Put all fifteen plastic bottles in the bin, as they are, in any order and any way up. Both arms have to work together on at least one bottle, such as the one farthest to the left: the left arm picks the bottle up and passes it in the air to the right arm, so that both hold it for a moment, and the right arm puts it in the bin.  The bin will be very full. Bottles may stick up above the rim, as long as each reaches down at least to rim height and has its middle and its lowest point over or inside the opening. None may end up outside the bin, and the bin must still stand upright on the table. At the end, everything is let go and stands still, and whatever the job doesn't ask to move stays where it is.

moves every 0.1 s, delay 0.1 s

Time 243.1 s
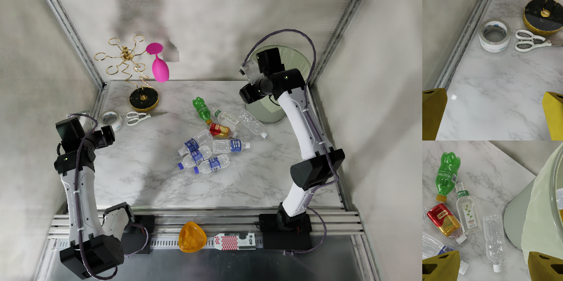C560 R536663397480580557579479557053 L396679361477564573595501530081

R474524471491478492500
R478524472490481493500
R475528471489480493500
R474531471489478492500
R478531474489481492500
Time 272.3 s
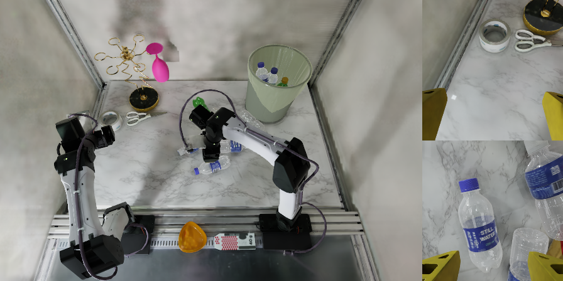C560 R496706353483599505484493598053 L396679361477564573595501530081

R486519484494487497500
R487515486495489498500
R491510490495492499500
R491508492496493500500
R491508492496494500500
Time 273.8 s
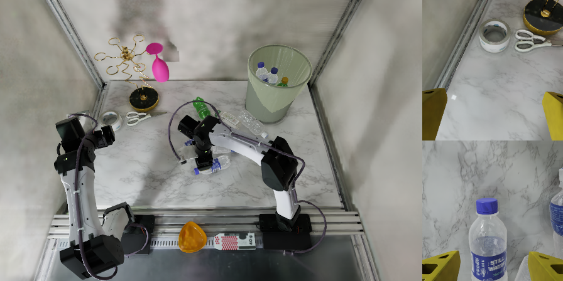C560 R489713347488599499467497594053 L396679361477564573595501530081

R498506494496497499500
R499504495497498499500
R501501496
R502499498
R502499499
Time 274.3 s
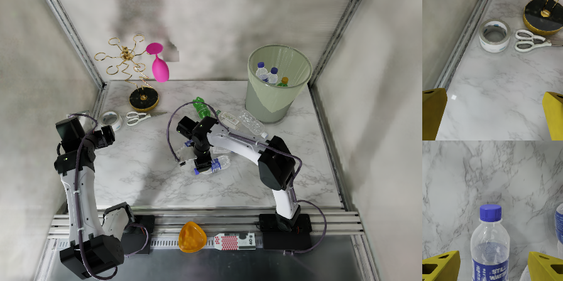C560 R488715346487599496465499593053 L396679361477564573595501530081

R503499499
R504500499
R504501498
R503501499
R502501499
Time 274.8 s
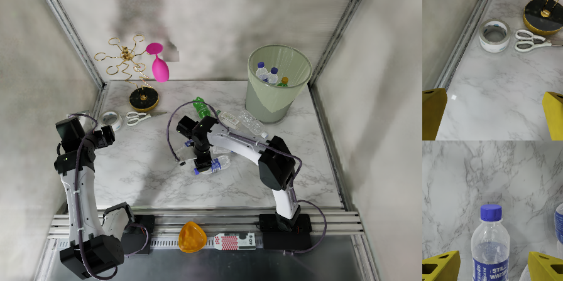C560 R488714346487599495464500593053 L396679361477564573595501530081

hold
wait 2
R499515499
R497529498
R495539497
R493537499
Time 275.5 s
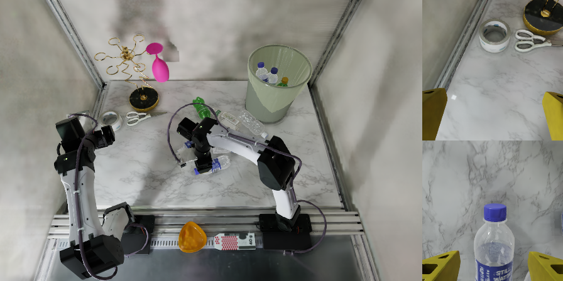C560 R489718345490599494464502593053 L396679361477564573595501530081

R490531502502502503500
R490524504503502504500
R491522503503503504500
R491521502502502503500
R492519502502502503500
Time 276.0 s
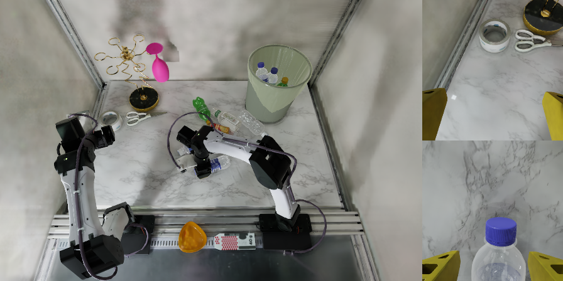C560 R488728344490599493463502593053 L396679361477564573595501530081

R493517502502503503500
R495516501501503502500
R495515501501503502500
R495516501501502502500
R496514500501502502500
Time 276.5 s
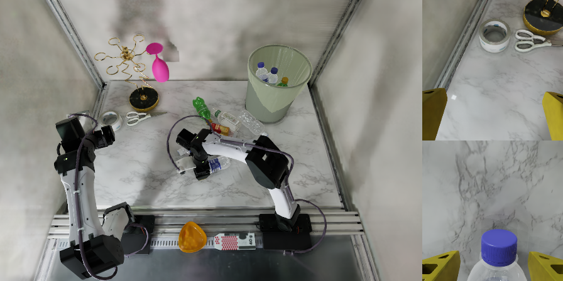C560 R487732344489599494463502593053 L396679361477564573595501530081

R497511500501502502500
R497508500501502502500
R497507500501502502500
R498507500
R498507500
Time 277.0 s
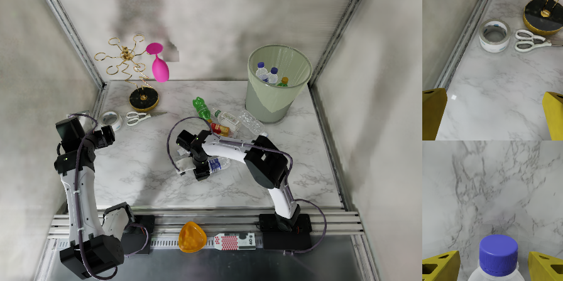C560 R487734344489599495464501593053 L396679361477564573595501530081

R498505500
R497501501
R498501500
hold
hold
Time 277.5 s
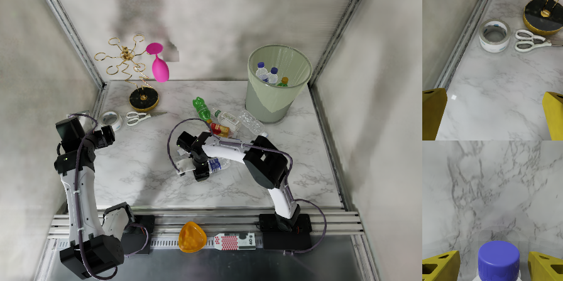C560 R486735344488599495465500594053 L396679361477564573595501530081

hold
hold
R501499500500500499468
R501499500500500499468
R500499500500500500482
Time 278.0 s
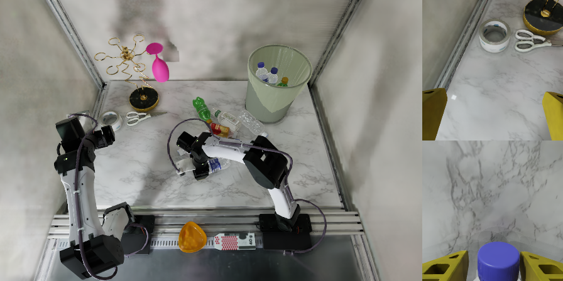C560 R486735344487599495465500594034 L396679361477564573595501530081

R500499500500500500493
R500499500500500500493
R500499500500500500493
R507488496498500497490
R513476492496500494490
R514454495498501495504
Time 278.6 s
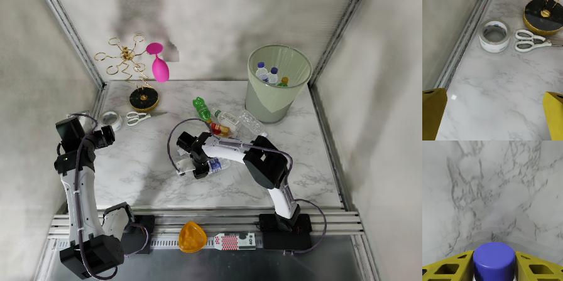C560 R487735344489599495465501594028 L396679361477564573595501530081

R511433500500502498500
R513420514506505503490
R518413526511508507490
R519434522510507505504
R527440530512510505500
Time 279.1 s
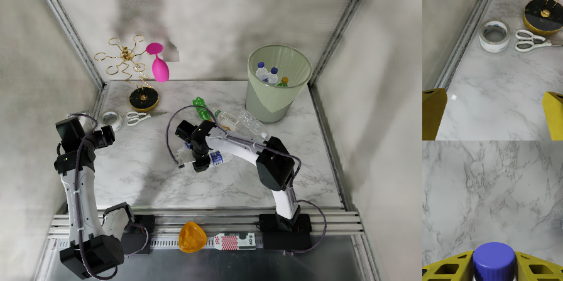C560 R487715346486599497468498595028 L396679361477564573595501530081

R531443535513512506490
R535435542516514508490
R527442535515511507504
R527439534516511508500
R530440535516512508490
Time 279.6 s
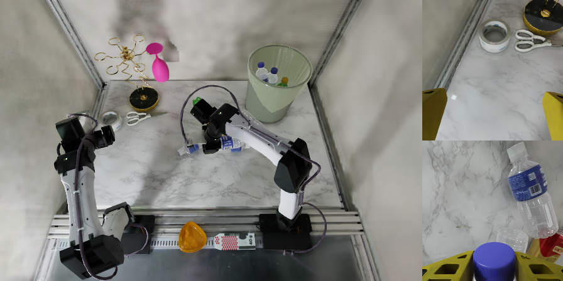C560 R496699358478597512482484597028 L396679361477564573595501530081

R535435541517514509490
R530444534515512508504
R530440534517512508500
R532439534518512508490
R536432541520514510490
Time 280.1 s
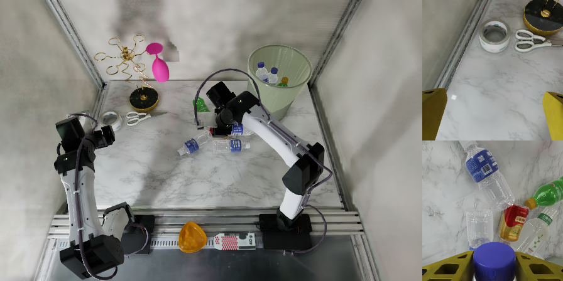C560 R505684370473592527496471596028 L396679361477564573595501530081

R531441533517511508504
R531438532518511509500
R532436534519512509490
R537429540522514510490
R531440532519511508504
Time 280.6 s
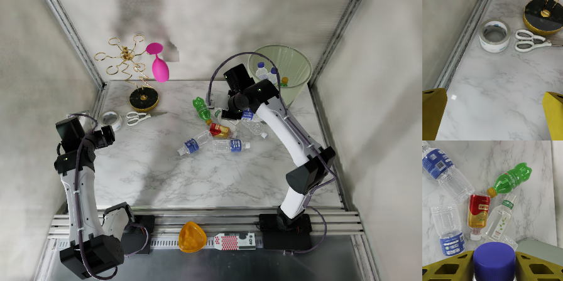C560 R514669383470585544513458590028 L396679361477564573595501530081

R530440533519511508500
R530437537520512509490
R535428547523514511490
R529447540518511508504
R526455542516511508500
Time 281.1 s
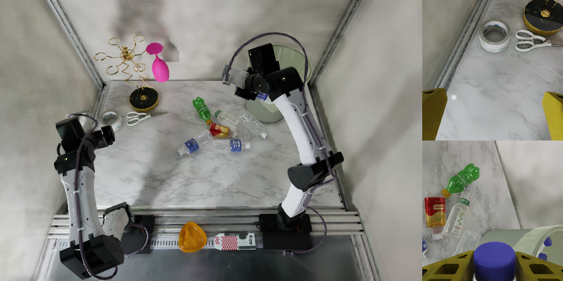C560 R527649395470572563531445577028 L396679361477564573595501530081

R525455547517511511490
R530444557521513515490
R534447556522513516504
R529451552521511516500
R522457547520509515490
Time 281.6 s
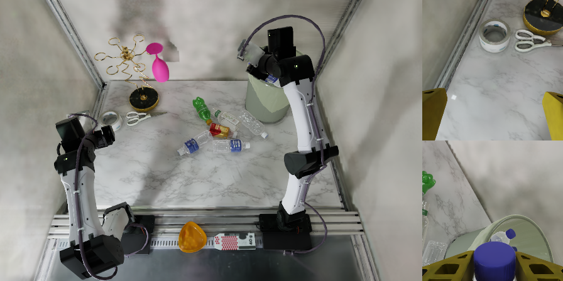C560 R538640412474560576548440564028 L396679361477564573595501530081

R515460537518506513490
R518466538517506513504
R521468540517507514500
R526469546518509516490
R528476548517510516490
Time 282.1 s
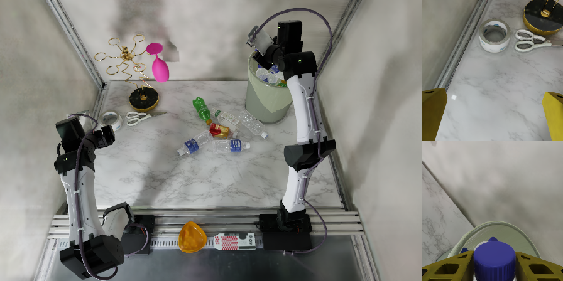C560 R544637426474549583561442554028 L396679361477564573595501530081

R528479546516509516504
R527483545515509516500
R527492544513508516490
R526499544511508516490
R526503543510508516504
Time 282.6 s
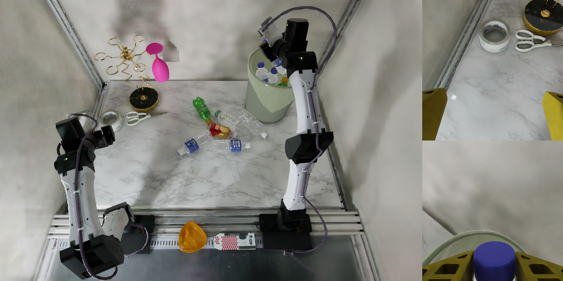C560 R553640440476540589576451542028 L396679361477564573595501530081

R520495533511506512500
R520498530510506511490
R520501529509506510490
R523506533508507511504
R522507529507507509500
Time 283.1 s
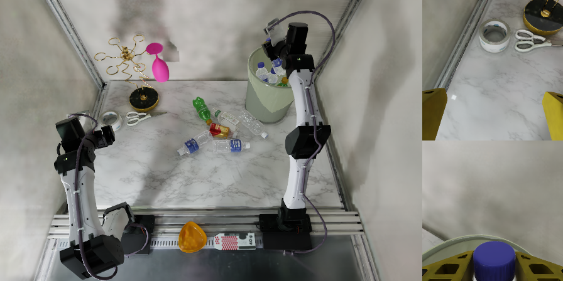C560 R559648451477536590585462536028 L396679361477564573595501530081

R519511523504506507490
R515506515503504505490
R512503512503503503504
R512504512503503502500
R512505511502503502490
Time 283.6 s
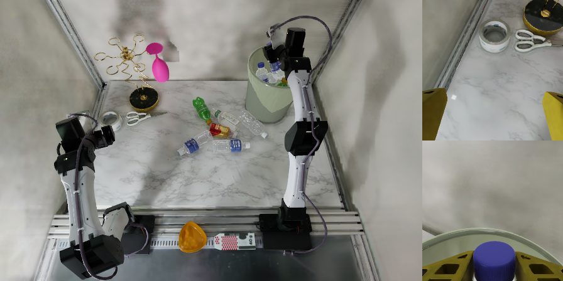C560 R562658456479540589589470534028 L396679361477564573595501530081

R513503510502503502490
R512501508503503501504
R512499507504502500500
R511499506504502500490
R511498506505502500490
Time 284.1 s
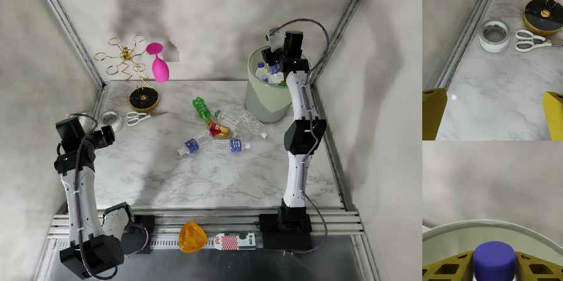C560 R562665457479544587590473535028 L396679361477564573595501530081

R511493507507502500504
R511486507509502500500
R511477506510502500490
R511473505511502500490
R511471505510502500504
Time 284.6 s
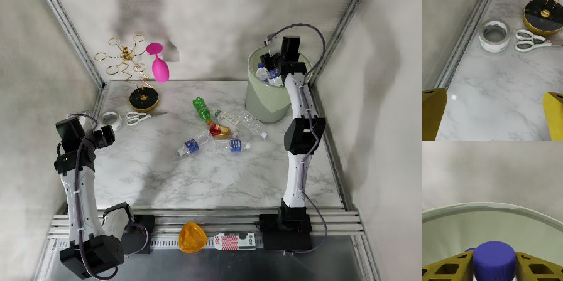C560 R562670457479547586590474536028 L396679361477564573595501530081

R511471505510502500500
R511470504510502500500
R510471504510502500490
R507473503509501500490
R503477501507501500504
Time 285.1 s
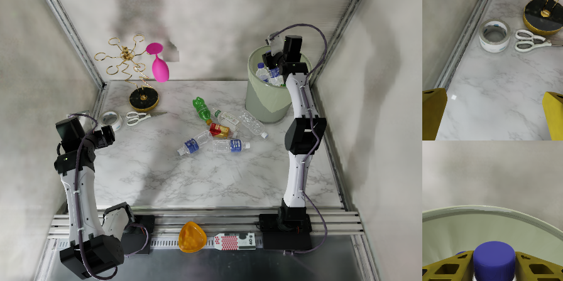C560 R565669459480544588590473534028 L396679361477564573595501530081

R499481499505500500500
R498485498504500500490
R498487497
R498491497502500500504
R499498498
